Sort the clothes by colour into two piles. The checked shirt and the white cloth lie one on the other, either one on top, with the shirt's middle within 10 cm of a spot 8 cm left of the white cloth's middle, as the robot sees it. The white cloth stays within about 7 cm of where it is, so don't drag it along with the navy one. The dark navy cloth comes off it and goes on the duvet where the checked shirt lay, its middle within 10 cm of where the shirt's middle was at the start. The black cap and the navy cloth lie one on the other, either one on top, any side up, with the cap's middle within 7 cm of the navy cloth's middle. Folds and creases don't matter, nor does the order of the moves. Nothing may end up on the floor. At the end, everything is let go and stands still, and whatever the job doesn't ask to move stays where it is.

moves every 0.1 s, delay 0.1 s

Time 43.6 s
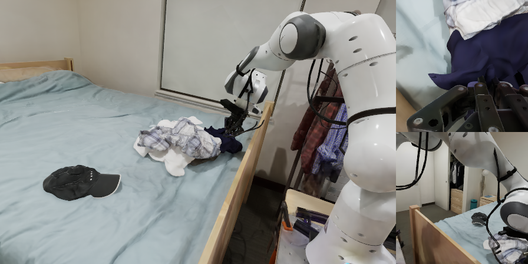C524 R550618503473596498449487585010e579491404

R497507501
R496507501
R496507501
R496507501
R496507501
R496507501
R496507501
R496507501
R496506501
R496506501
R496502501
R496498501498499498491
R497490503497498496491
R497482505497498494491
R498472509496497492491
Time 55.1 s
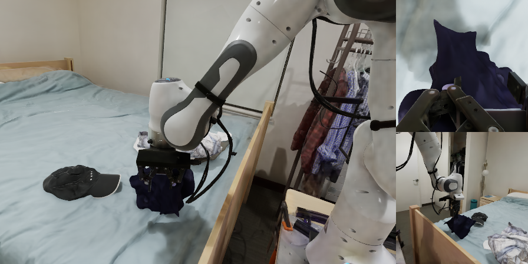C524 R482612390499600501401499486061e567473360

R487442504502469499500
R479454508502469499500
R472463512502469499500
R465474516501470499500
R459483519501472498500
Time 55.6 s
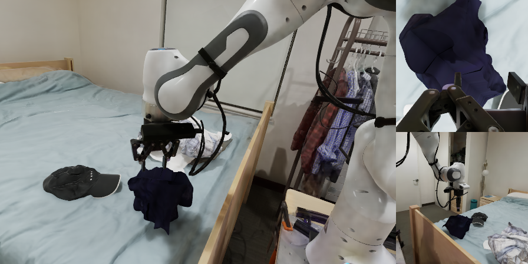C524 R474597395496600503412498453061e571471360

R464490515501477498500
R461495516501478498500
R459497516501477498500
R462495514501479498500
R459494516501478498500
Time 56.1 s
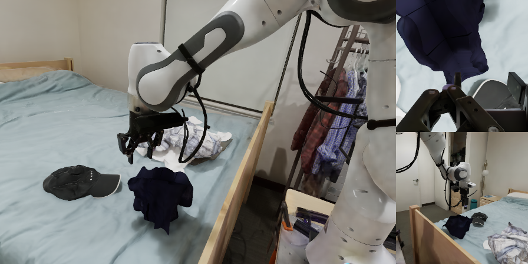C524 R462598402495600504426499432061e563476364

R457494517501477498500
R461492515500479498500
R458493516500479499500
R455493518500477499500
R460492515500479499500
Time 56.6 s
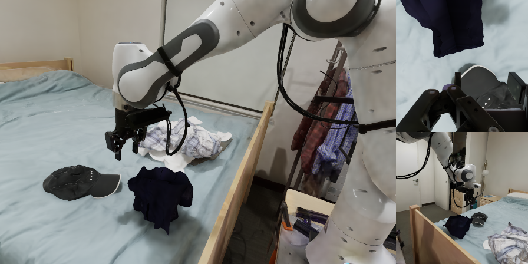C524 R450599408495600504442500419061e555483369

R457492516501479499500
R455493517501477499500
R459492515501480499500
R457492516500479499500
R458491516500479499500
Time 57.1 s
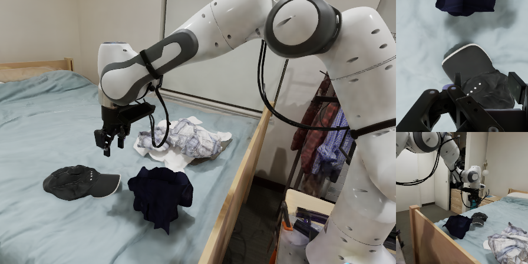C524 R438601415494600504462502407061e547493374

R459490515500480500500
R468490511500485500500
R472489509500487500500
R475488507500488500500
R476487505500488500500
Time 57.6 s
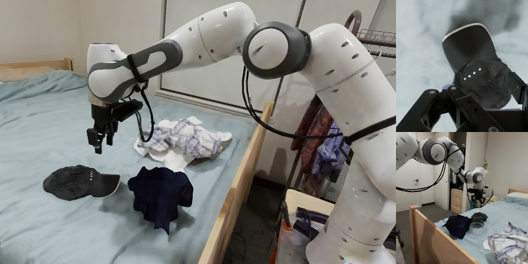C524 R427602422493600504480502402061e540506378

R478486504500489500500
R481486503500490500500
R483486503500491500500
R485486502500491499500
R485486502500492499500
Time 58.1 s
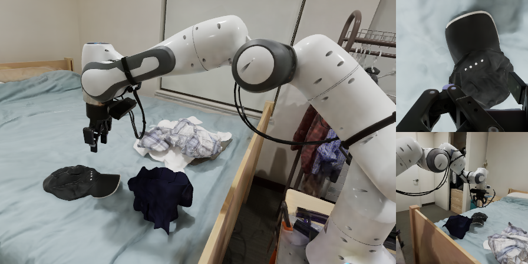C524 R422603424493600503489502401061e537514379

R485486501500492500500
R487486500500493500500
R490485498500495500500
R493485496500496500500
R494484495500496500500
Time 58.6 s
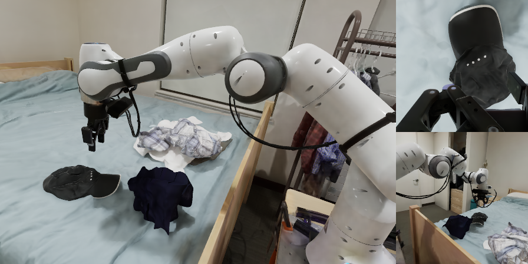C524 R419604426493600503492502400061e535519380

R496483494500496500500
R496483494500496499500
R497485495501497499500
R498490497
R499497498
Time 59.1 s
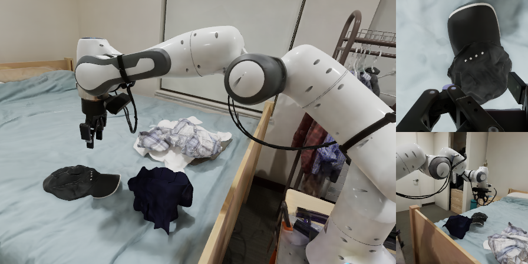C524 R418599425493600503495502400061e534520380

hold
R501502500
R501502501
hold
hold
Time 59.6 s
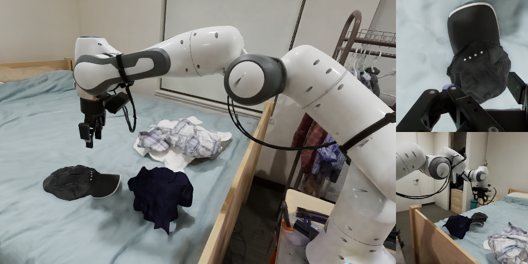C524 R418599424493600503496503400061e534520379

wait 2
R495513499502496504500
R489527498504493507500
R486536496505491509500
R486543494505490510500
R486545493505489510500
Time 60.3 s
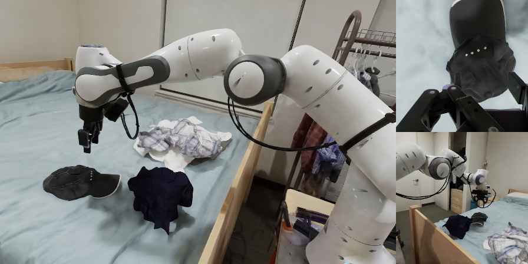C524 R414608424486599507503507400061e534521380

R487542493505489510500
R486541493505489510495
R485541494505489510495
R485539494505490510500
R486537497503494507500
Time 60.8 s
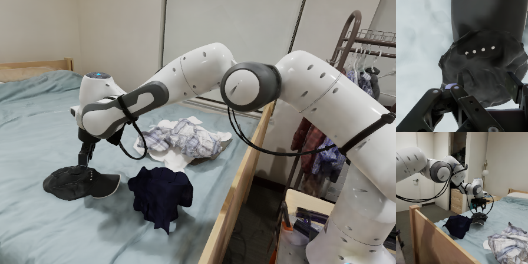C524 R409623423475596511515515402055e533525380

R487532498501497505500
R487526501500499504500
R486520503501499504500
R486514503501500504500
R487512503501500503500
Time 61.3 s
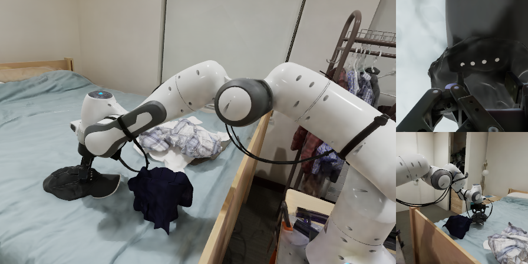C524 R407635422472595511518516403055e531535380

R488510502500500503500
R489509503
R491510502
R492510502
R493510500
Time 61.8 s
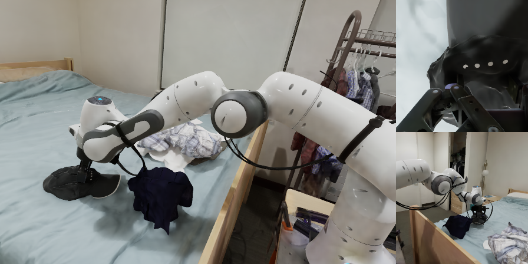C524 R405639424471595512518518403055e530541380

R493507500
R494504499500500501460
R495502499499500501460
R497502499499500501460
R499503500499501501460
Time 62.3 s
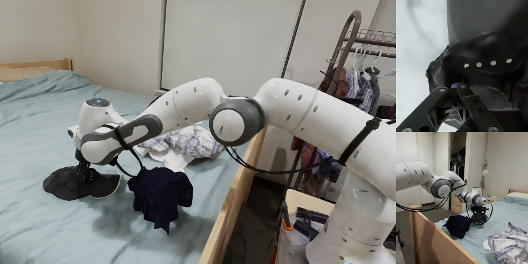C524 R403640423470595512518518403039e530545379

R500504501499501501466
R500504500499501501475
R500503500499501501484
R500503500499501501487
R500503500499501501489
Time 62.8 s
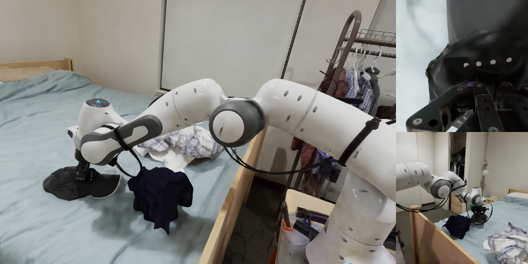C524 R403640423470595512518518403011e530545379

R500503500499501501489
R500502500499500501490
R500502500
R500502500
hold
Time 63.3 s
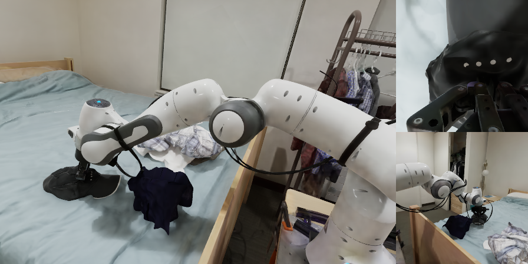C524 R403640423470595511518517403010e530545379

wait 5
R500477500
R500454500
R500431500
R502414497
R506428494
R516429490499499495490
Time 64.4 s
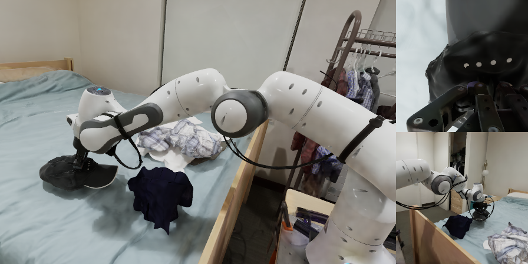C524 R400624426466593513516519403010e531536380

R524429488499499495490
R541432484499499495490
R558433480498500495490
R554450481498500495490
R559464479499500496490
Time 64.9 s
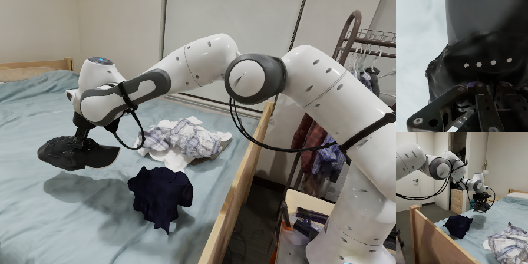C524 R406604424467594512517518403010e536516380

R562477478500500497490
R565484477
R555486480
R557485480
R558483479
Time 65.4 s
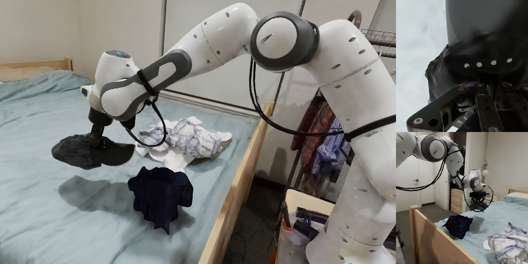C524 R419602421468594512519518403010e545499379

R562484478
R553483481
R555483481
R556483481
R561484480
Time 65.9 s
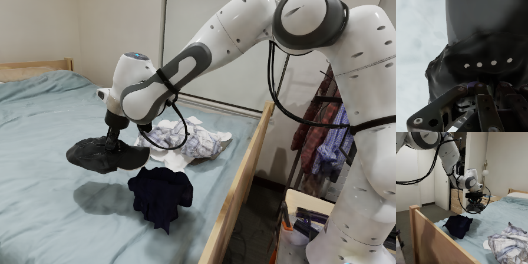C524 R435602416469594511519518403010e554488376

R551485482
R553485482
R555484482
R559485481
R550485484
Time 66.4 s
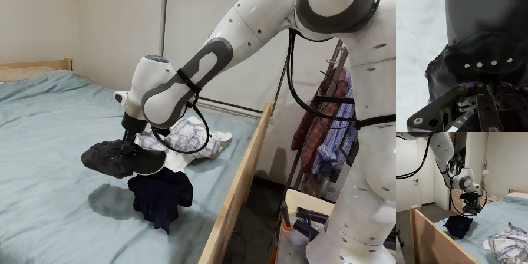C524 R450601412469594511517517403010e562480373

R552485484
R554486483
R559487482
R550488485
R550494485
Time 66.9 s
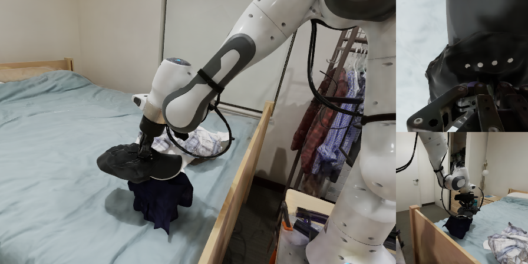C524 R464601408469594510517516403010e570473369

R550500485
R554506484
R543503487
R534513489
R525521491
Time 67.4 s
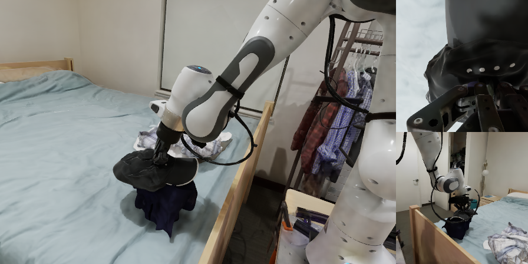C524 R475604405467594511517518403010e574470366

R522530493
R520535493500499496491
R519536493499500496491
R519535492499500495491
R520534492499500495490
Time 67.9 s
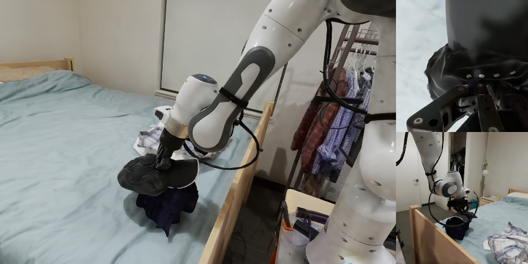C524 R476608405465593513517520403010e573472367

R522534491498500493491
R523536490498500493491
R525537490497500492491
R526539490497500492491
R528541490497501491491
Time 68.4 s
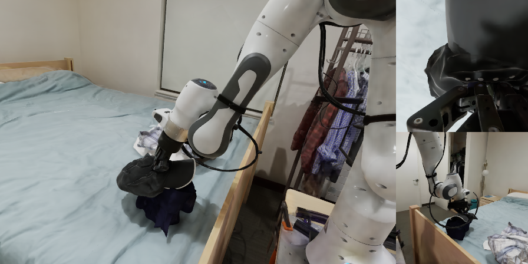C524 R474610406462591514517522404010e570473368

R530540489497501491491
R531538488497501490491
R533537488496500490491
R534536488496500490491
R534536488496500490491
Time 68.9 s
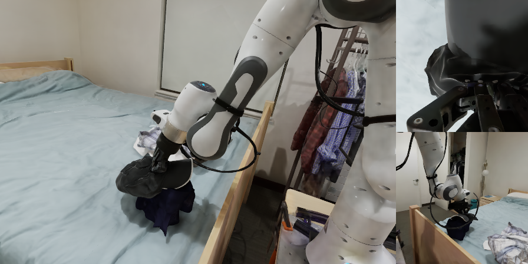C524 R472611406461591514516522404010e568474369

R534536488496500490491
R535536488496500490491
R535536488496500490491
R535536488496500489491
R535536488496500489491
R535536488496500489491
R535536488496500489491
R535535488496500489491
R500500500500500500491
hold
R502502499
R507506497
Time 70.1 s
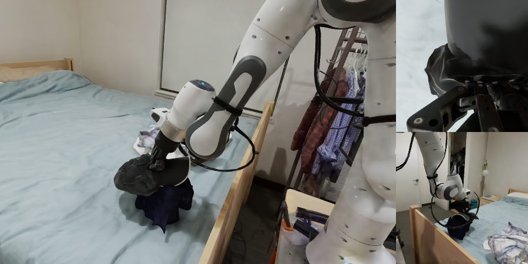C524 R470609407459590515516523404010e568474369

R509508496
R509507496
R509507496
R508507496
R508506496
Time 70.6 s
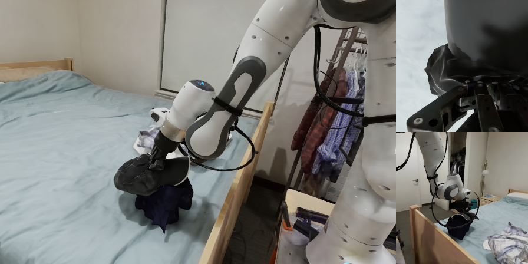C524 R470610407459590515516523404010e568474369

R508496497
R508486497
R514478495
R519471493
R530473489501499497490
R539476486501499497491
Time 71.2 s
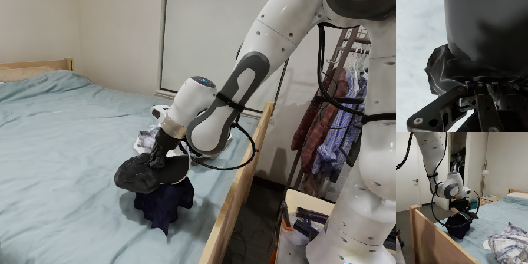C524 R472606407459590513515521403010e572473369

R544484485
R546491486502499498491
R538499489503499498491
R531507492503499499491
R524514494502499498491
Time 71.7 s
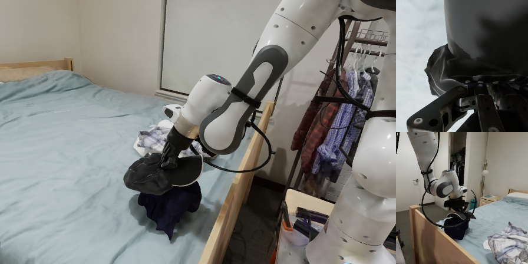C524 R481605403459590514514521403010e578469366

R520518494501498497491
R518520494500498496491
R517520493500499496491
R517521493500499495491
R518523493499499495491
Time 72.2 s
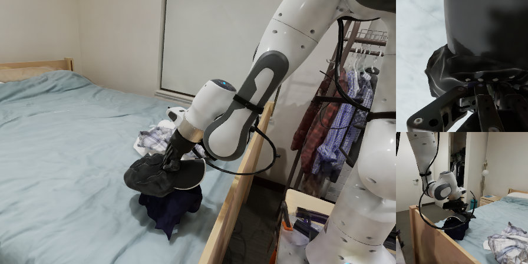C524 R481606404457589516514524404010e576470366

R519524492499499495491
R519527493498499494491
R520528492498499494491
R520527492498499494491
R520526492498499493491
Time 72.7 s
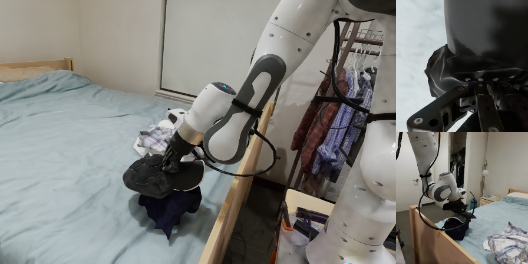C524 R481607404456588516514525404010e575470366

R521526491498499493491
R521525491498499493491
R521525491498499493491
R522525491498499493491
R522525491498499493491
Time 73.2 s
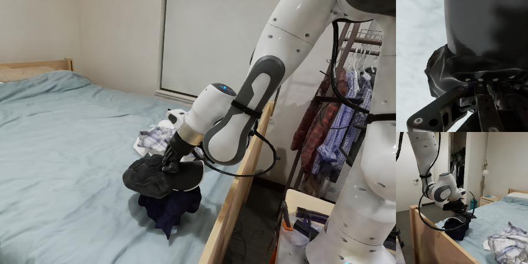C524 R481607404455588517514525404010e574471366

R522525491497499493491
R522525491497499492491
R522525491497499492491
R522525491497499492491
R522525491497499492491
R522525491497499492491
R500500500500500500491
hold
R502502499
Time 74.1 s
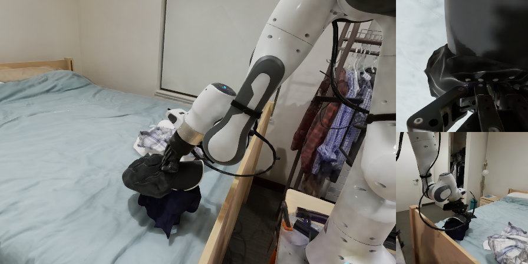C524 R480606404454587517514526404010e574471366

R504504498
R505504498
R505505498
R505494498
R505482498
R506472498
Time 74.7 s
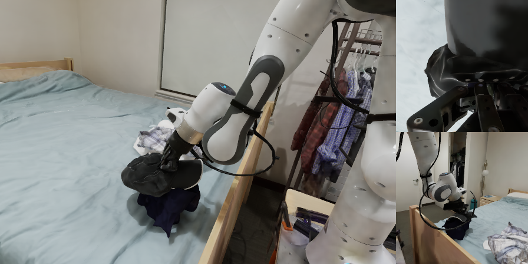C524 R479606404454587517513526404010e575470366

R507462499
R510462500500506499491
R514466501500512499491
R518475499499519499491
R518480496498520499491
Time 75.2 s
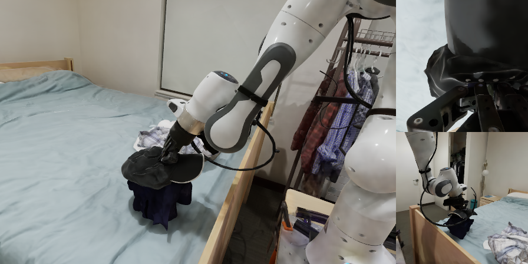C524 R480599404455588516506521402010e582467365

R516483496500518500491
R516485498500520501491
R516486500500523501491
R515488502500525502491
R511488503500526502491
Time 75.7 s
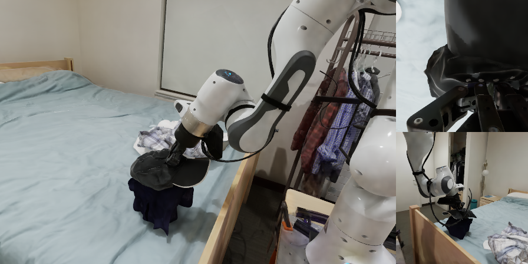C524 R487600401460589521483515403010e584466362

R506493504502519502491
R503498505503512502491
R500502506504506502491
R497504508504504501491
R495506508503503501491
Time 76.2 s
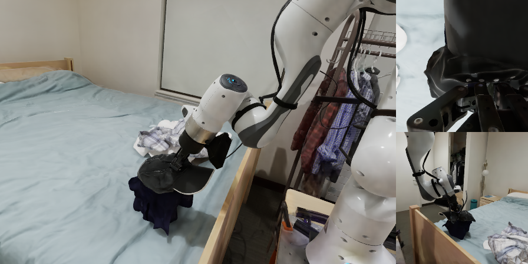C524 R490602400462589525469514406010e584466363

R494504507503503500491
R494504506503502500491
R495504505503502500491
R497506505503502500491
R497508505503502499491
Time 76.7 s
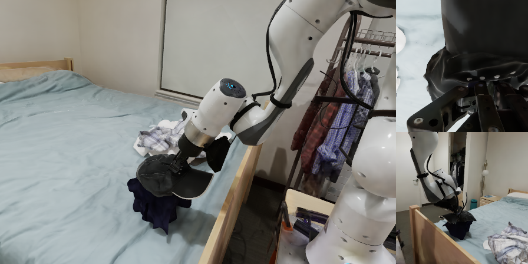C524 R489605401461589526468513406010e582468366

R497510506503502499491
R498509506503502499491
R498508506503502499491
R498507506503502498491
R498507506502501498491
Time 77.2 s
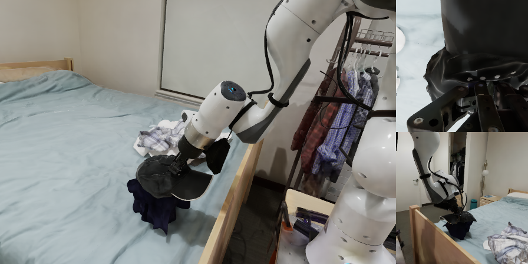C524 R489605401461588526468513406009e581468367

R499507505502501498491
R499507505502501498491
R499507505502501498491
R499507505502501498491
R499507505502501498491
R499507505502501498491
R499507505502501498491
R499507505502501498491
R499507505502501498491
R496507505502501498491
R494508506502501498491
R491509506502501498491
R489510507502501498491
R490510506502501498536
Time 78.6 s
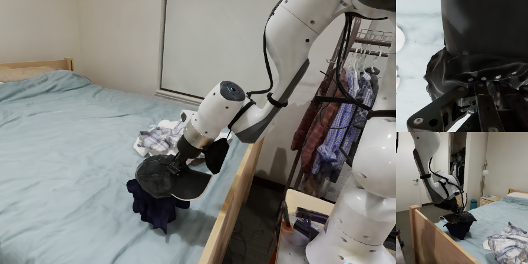C524 R488605401460588526468513406010e581468367

R492510506502502498536
R494510506502502497534
R495509505503502497526
R496509505503501497517
R496508504503501497509
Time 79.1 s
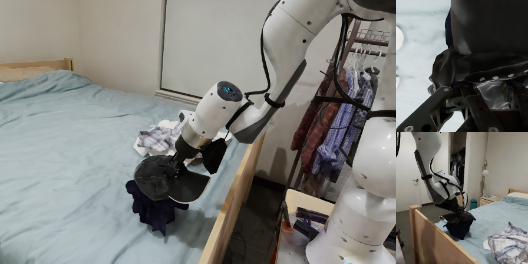C524 R487606402460588526467513406041e580469368

R497507504502501498500
R497506503502501498500
R497506503502501498500
R497505503502501498500
R497505503502501498500
R497506503502501498500
R497506503502501498500
R497506503502501498500
R497505503502501498500
R497505503502501498500
R497505503502501498500
R497505503502501498500
R497506503502501498500
R497506503502501498500
R497506503502501498500
R497505503502501498500
R498505503502501498500
R498505503502501498500
R498505503502501498500
R498505503502501498500
R498503503502501498500
R498500503502501498500
R499497503502501498500
R500495502503500498500
